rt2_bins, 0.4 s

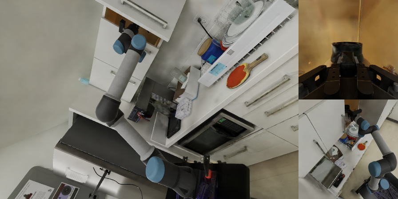R 814 -142 668, 98 -17 -12, -17 -99 0, 22. Camera -83 -782 539, 49 86 -15, 31 -33 -89

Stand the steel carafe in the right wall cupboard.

0 170 136 121 128 127 128 254
